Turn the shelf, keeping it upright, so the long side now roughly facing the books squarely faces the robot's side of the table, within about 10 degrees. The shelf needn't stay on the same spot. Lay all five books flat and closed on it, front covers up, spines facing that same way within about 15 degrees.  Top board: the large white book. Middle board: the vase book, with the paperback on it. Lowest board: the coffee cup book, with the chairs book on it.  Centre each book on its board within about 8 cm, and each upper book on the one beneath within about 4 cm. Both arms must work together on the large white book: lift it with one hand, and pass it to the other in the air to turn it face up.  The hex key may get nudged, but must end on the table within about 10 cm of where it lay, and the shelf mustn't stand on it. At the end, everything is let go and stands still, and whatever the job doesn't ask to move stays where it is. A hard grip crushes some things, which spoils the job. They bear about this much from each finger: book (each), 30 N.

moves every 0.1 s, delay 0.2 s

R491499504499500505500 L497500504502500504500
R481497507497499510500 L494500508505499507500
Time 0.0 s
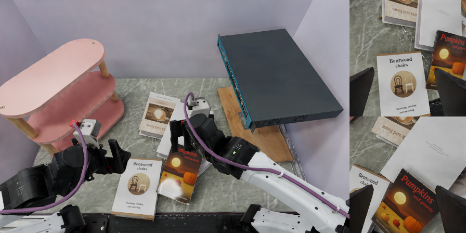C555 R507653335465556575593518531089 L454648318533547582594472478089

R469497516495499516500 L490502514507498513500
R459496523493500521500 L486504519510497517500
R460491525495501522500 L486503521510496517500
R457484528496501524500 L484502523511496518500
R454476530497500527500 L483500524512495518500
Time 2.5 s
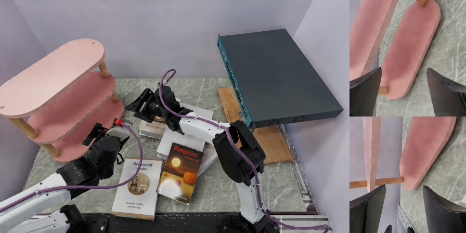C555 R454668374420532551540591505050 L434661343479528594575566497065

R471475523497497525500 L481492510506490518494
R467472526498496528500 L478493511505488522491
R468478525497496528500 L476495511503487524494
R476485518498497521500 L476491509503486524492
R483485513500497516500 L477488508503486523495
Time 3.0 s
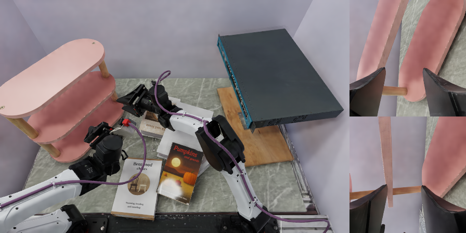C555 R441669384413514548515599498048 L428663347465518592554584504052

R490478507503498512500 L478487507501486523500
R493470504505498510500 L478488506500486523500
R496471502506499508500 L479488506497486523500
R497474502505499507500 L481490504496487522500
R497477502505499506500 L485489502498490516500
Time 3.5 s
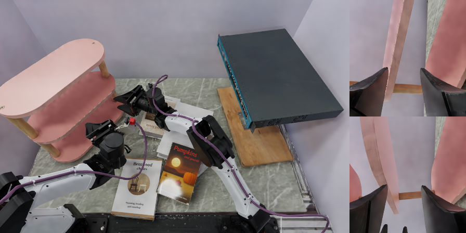C555 R438671387412508546506600494048 L421664352449508586525597506048

R497477502505499506500 L488490501498491513500
R497480501505499505500 L489492501498492511500
R499488501503500503500 L489495502496492511500
R500497500 L491496502497493508500
R500502500 L493496502498495505500
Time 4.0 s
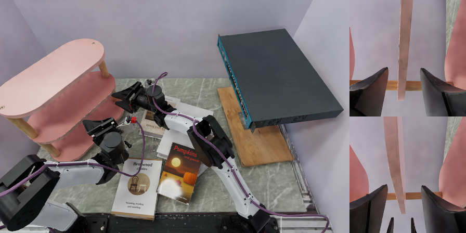C555 R437665387411501546501600499048 L417664354441502580505600501048

R500503500 L495497503499496503500
R500503500 L496497503500496502500
R500503500 L497497503501497501500
R500503500 L499495502502497500500
R500503500 L499493502503498499500
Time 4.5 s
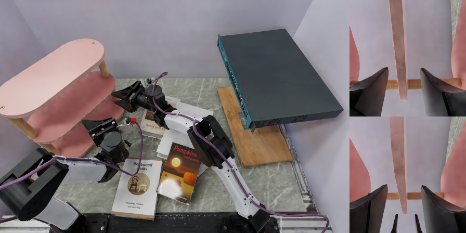C555 R437665387411501546501600499048 L416665354438502578498600496048

R500503500 L499493501503498499500
R500503500 L499494502503498499500
R500503500 L499494502502498499500
R500503500 L500495502
R500503500 L500496501
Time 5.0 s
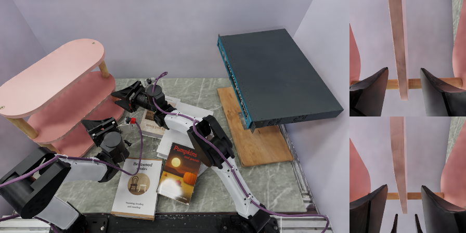C555 R437665387411501546501600499048 L415665354437501578498600497048

R500503500
R500503500
R500502500
R500502500
hold
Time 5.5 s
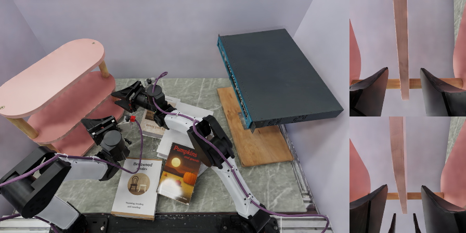C555 R437665387411501546501600499048 L415664355436501577499600498048

hold
hold
hold
hold
hold
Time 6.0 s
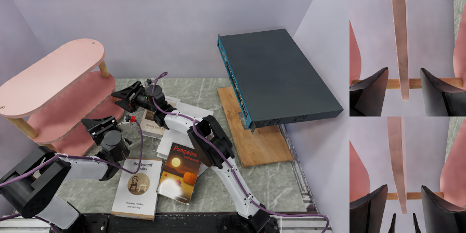C555 R437665387411502546501600498048 L415664355436501577498600497047

hold
hold
hold
hold
hold
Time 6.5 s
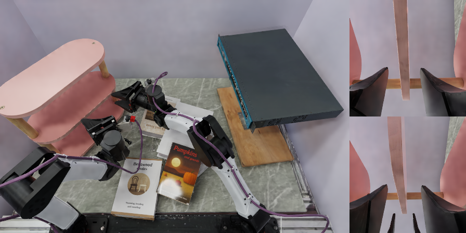C555 R437665387411502546501600498048 L415664355436501577498600498047

R497503503 L499500505501502499500
R494505505498501499500 L498500509501503499500
R485506509498502498500 L492500517500504500500
R478503513498503498500 L488500523500505500500
R473497514500503499500 L484500527500505500500
R469496511 L483501529500505500500
R471494504501501501500 L488503524500504500500
R473493498501500501500 L492505519499503500500
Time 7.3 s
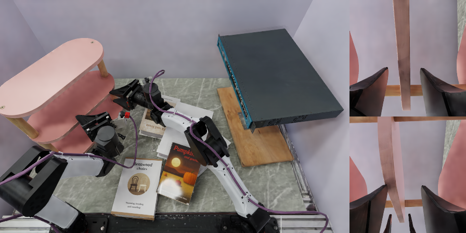C555 R432667394412503548502600497048 L408662360436500577499600499047

R481494492501500501460 L499506513499503500460
R489494494501500500460 L502504510499503500460
R495498497500500499463 L503504508499503500465
R495509496498500497485 L504502508499502501486
R495509496498500497485 L504502507499502501486
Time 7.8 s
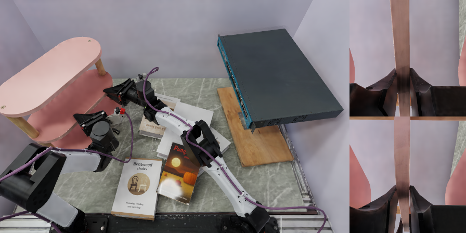C555 R427663395412498548498600500016 L405663363436501577500600499016

R495509496498500497485 L504502508499503501486
R497506499498505498490 L505502512499507501490
R499504502499509498490 L507501516499513501490
R502503503499516499490 L505501520499520501490
R505502502499521499490 L505500524499527501490
R508503499499523499490 L504501524499531501490
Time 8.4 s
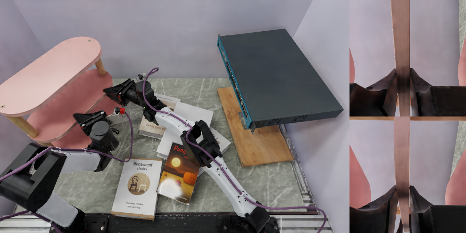C555 R427663395415498552498600500016 L404663364437501578500600499016

R509504497499523499490 L506501524499534501490
R509505497498522499490 L508501524499533501490
R509506498498521498490 L510501523499533501490
R508506498498520498490 L512502523499533501490
R508507498498520498490 L513502523499533501490
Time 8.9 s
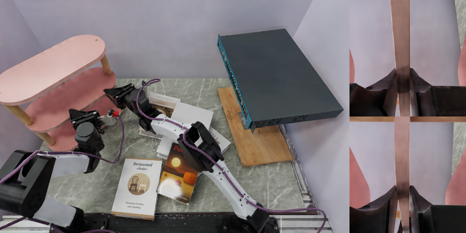C555 R428663394433499574499600500016 L398663370457501590500600498016

R507508498498519497490 L514502523499533501490
R507509498497520497490 L516502522499532500490
R507509498497520497490 L517502523499532500490
R508510500497521497490 L517503525499532500490
R508511502497522496490 L518503528499533500490
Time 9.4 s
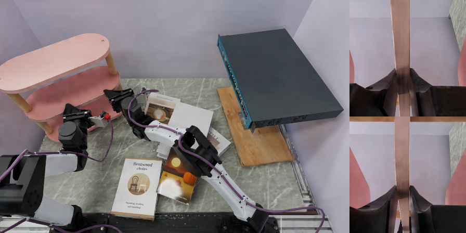C555 R428663393450499587499600501016 L394663376480502598500600498016

R507511503497523496490 L518503530499533500490
R505512504497524496490 L517504531499533499490
R504513503498523496490 L517504529499532499490
R505513503498518496490 L518504522499526499490
R505512502498515496490 L519504518498523499490
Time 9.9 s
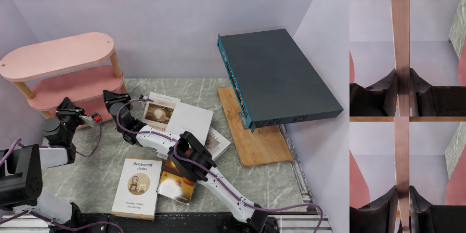C555 R428663393473500596500600499016 L390663385506501600499600499016

R504512501498512496490 L518504514498519499490
R502511501498511496490 L517504514498518499490
R502511501498511496490 L517504513499516499490
R503511501498508496490 L518504510499514499490
R502509500499506497490 L516504508499511499490
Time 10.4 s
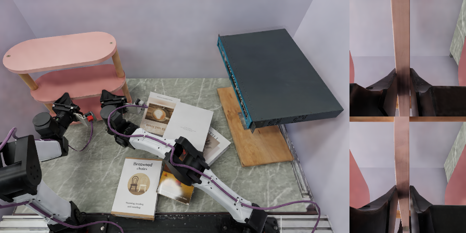C555 R428663393485500599500600500016 L389663389520501598499600499016

R500508499499504498490 L514503507499509499490
R498506498499504498490 L512503508499509499490
R498506498500503498490 L511503508499508499490
R499506498 L512503506499507499490
R499507498 L513503505499506499490
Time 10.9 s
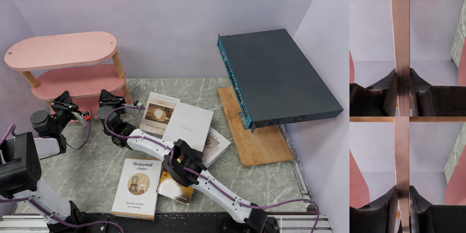C555 R427663393489500599500600500016 L388663391523501597499600499016

R499506498 L513503505499506499490
R499506498 L513503505499506499490
R499506498 L512503505499506499490
R499506498 L512503504499506499490
R498506498 L511503503499505499490
R497506498 L510503502499504499490
R497506498 L509503501499503499490
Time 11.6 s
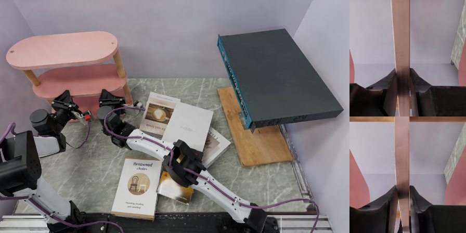C555 R428663393491500600500600500016 L389663392526501597499600499016

R497506497 L508503500499503499490
R497505497 L508503500499503499490
R497505497 L508503500499503499490
R497505498 L508503500
R497505498 L508503500
R497505498 L508503500
R497505498 L508503500
R497505498 L508503500
R497505498 L508503500
R497505498 L508503500
R498505498 L508503500
R498505498 L508503500
R498505498 L508503500
R498505499 L508503500
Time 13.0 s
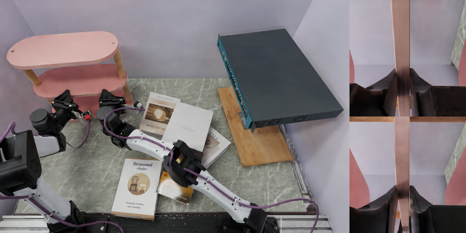C555 R428663394492500600500600500016 L389663392526501596499600499016

R498505498 L508503500
R498505499 L508503500
R498504499 L507503500
R498504499 L507503500
R498504499 L508503500
R498504499 L508503500
R499504498499500499490 L507503499499504499490
R500504497499501499490 L507503498499505499490
R500504493499503499490 L506503496499508499490
R500505488498505499490 L505503493499512499490
R499505486498505499490 L505503492499514499490
R497505486498505499490 L504503492499514499490
R496505487498503499490 L502503493498513499490
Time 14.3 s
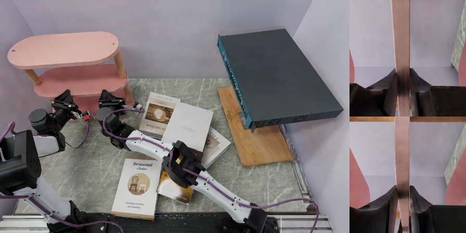C555 R428663392496499600500600501016 L389663392532501595499600499016

R495505490 L501503494498511499490
R493504491 L498503496499508499490
R492503492 L495503497499505499490
R491503492499499500490 L493502498499503499490
R491503493 L493502498
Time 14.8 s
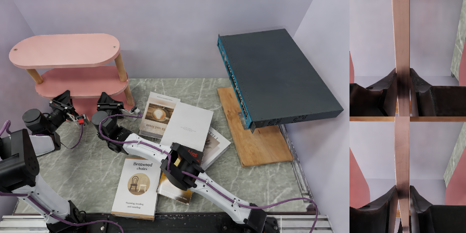C555 R428663389500499600500600501016 L390663391542501591499600499016

R491503494 L493502497
R491503494499497500490 L493502497
R491503494499497500490 L493503497
R491503494499497500490 L493502497
R491503494499496500490 L493502497
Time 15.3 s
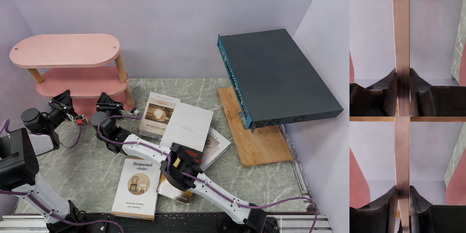C555 R428663389502499600500600501016 L390663392544501590499600499016

R492503495499496500490 L494502497
R492503495499496499490 L494502497
R492503495499496499490 L494502497
R492503495499496499490 L495502497
R492503495499496500490 L497502498
R492503496499496500490 L497502498
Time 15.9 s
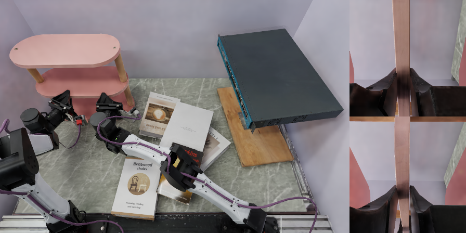C555 R428663389502499600500600501016 L390663392545501590499600499016

R493503497499496500490 L497502498
R493503497499496499490 L497502499
R493503497499496499490 L497502499
R493503497499496500490 L497502499
R493503497499496500490 L497502499
R493503497499496500490 L497502499
R492503496499496500490 L497502499
R493503497499496499490 L498502499
R493503497499496500490 L498502499
R493503497499496500490 L498502499
R493502497499496500514 L498502499499499499514
R493502496499496500500 L498502498
R494500493499497501513 L498502495499500499514
R502494495501500503500 L499496493
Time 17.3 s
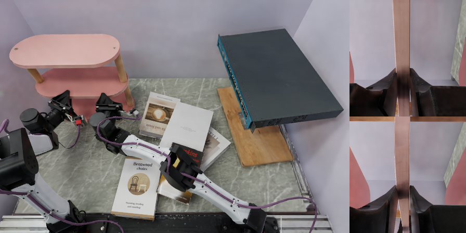C555 R426665387499500600501600500028 L389665391545502589502600497027

R511492491501503503511 L495496482502501502512
R521474490504507508511 L491496472501501502511
R528452489505507508514 L492498466499501498514
R529419501508509516506 L497494477501501499506
R527393513511511522500 L503493490
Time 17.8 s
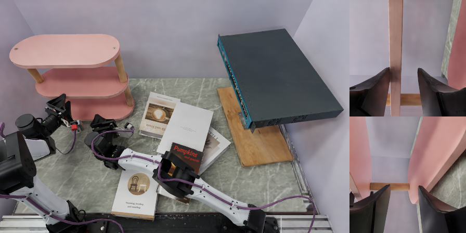C555 R419692372488514598525596489041 L386666383545503589506600494042

R524385525513512527500 L505488501504503504500
R528401531511513525500 L504486504506502505500
R529416531510514522500 L503486504506501506500
R529422531509514520500 L503484505507501507500
R527424527509513520500 L501485504507500507500
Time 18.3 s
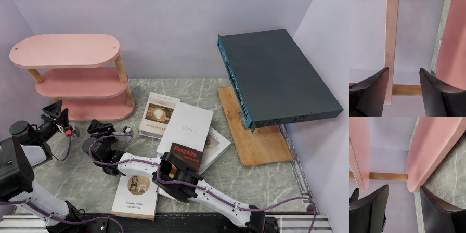C555 R418684367485512598522597491045 L386668379546504589512599489046

R524429524508511519500 L501485504506500507500
R518443503505505511500 L501489493503501501500
R513459484501498500500 L509495486497502493500
R510481468496491488500 L516501480492503486500
R513496463493487479500 L524512475486504479500
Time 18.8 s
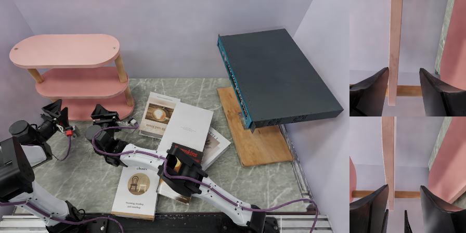C555 R428663375496504600508600497045 L386665379547502588509599493046

R514506462491484473500 L527521475481505474500
R517511464490483471500 L529526477479506472500
R520512467489483470500 L532528479478506471500
R515518473490485474500 L527526483480505476500
R518521476490485474500 L526525483481505477500
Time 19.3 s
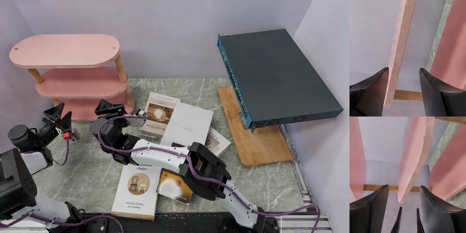C555 R439650366488511599526596493045 L395665371551502586527594481046

R522525477490485473500 L525523483481505478500
R524530478490485472500 L525524483481505479500
R530524480491486473500 L527524483481505479507
R533520481491486474500 L527523483481505479507
R534522480491485474500 L527524482481504479505
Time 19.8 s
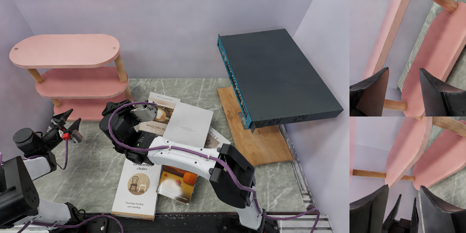C555 R450643359479520596545589491045 L403668366557504582543584466048

R534523479491484473500 L528524482480504480500
R534525479491484473500 L527522482480504480500
R535527479491484473500 L527521483480504481500
R522532482491486477500 L519521486483503484500
R523533482491486477500 L520522486482503484505
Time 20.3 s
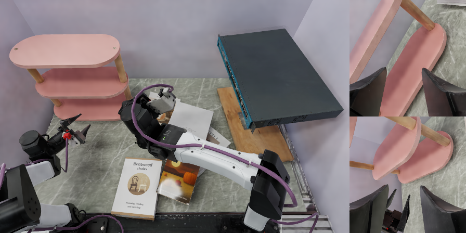C555 R466636354473528592562579494045 L412670361562505578553570453052

R524533481492486477500 L521523485482503484505
R531533480491485475500 L525522483481504483500
R524530483492487479500 L520520485484503486500
R525524482493486480500 L519519485483503486500
R526528481493485479500 L521519485482503486500
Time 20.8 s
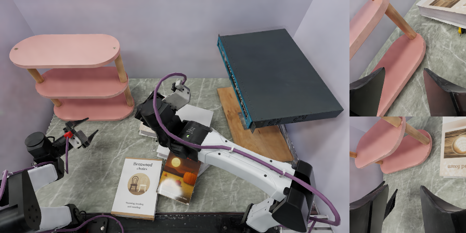C555 R480633349470535589574567498045 L420672357567506574559556442057

R531531479492484477500 L525520483480504484500
R523531482492486480500 L520518485482503487500
R523527482493486481500 L519519485481502487506
R523528481493486480500 L520520484481502487506
R529529481493485478500 L524520482479503485500
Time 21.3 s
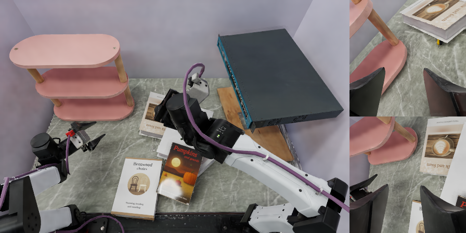C555 R493629344466539586582557506045 L426674354571507570561543433058

R522528484493487481500 L518520485482502488500
R523527483493486481500 L516519486481501488500
R523528482493485480500 L517518485481501488500
R528528481493484477500 L522518482479502487500
R520527484494486481500 L517517485481502489500
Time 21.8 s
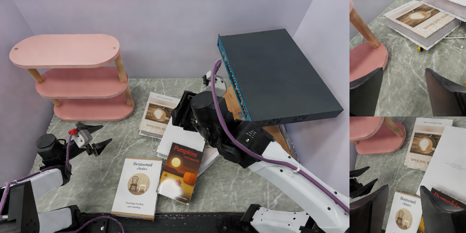C555 R506627339465544583588545514045 L434675350576508565561527425062

R521525482494485480500 L517517485480502489505
R522525482494484479500 L518518484479502489505
R526525482494484478500 L522518482478503488500
R523519485495487482500 L527518478475504487500
R516514489496489486500 L530518476472504486500
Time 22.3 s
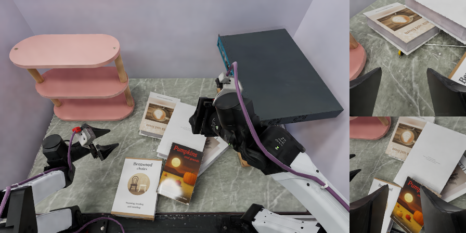C555 R521627333466549580593528523045 L442677345581509558558509419067

R504514494496491490500 L532518474469505486506
R495515499495492493500 L533518474468505486506
R489515501494493495500 L531517474466504487506
R487515502494494496500 L531517474466504488500
R487514503494495497500 L529517474465503489500
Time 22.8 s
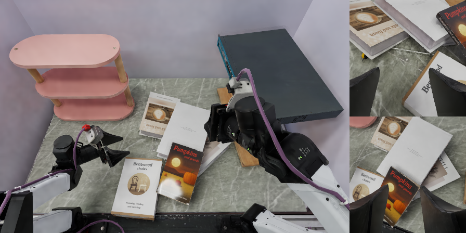C555 R528627330466551579594519528045 L454678337588511547548481414073

R487514503494495497500 L529516475465503490500
R488511503495496498500 L528516476465502492500
R491509502496497498500 L528517477464502493500
R495505500 L528517480464502494500
L528517482464501495500
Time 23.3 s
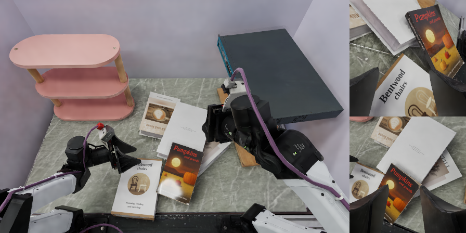C555 R526629331465555576594518530045 L466679329593513535537453420074

R501495498 L529514486465500497500
R502496498 L528510491469500498500
R501497499 L521506498476498498500
L517507501479497499500
L514508500482497500500
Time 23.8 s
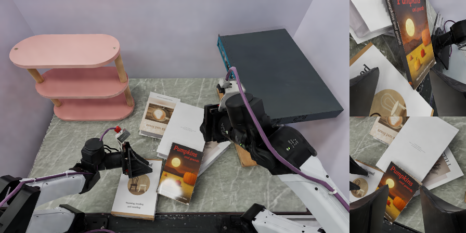C555 R525630331465556575593518531045 L478683320595520522530424442074

L515506501486498500500
L514504502489499500500
L512505503490498501500
L508504505493498501500
L508504504494499501500
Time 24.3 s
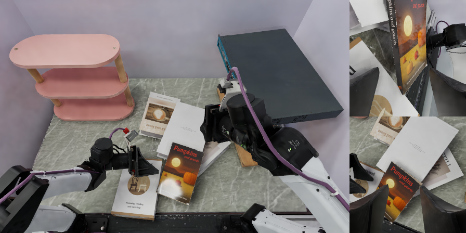C555 R525630331465556575593518531045 L483685318595524518530416455074

L508506503494500501500
L509507501494501501500
L507507501495500501500
L505504503497499501500
L503502505
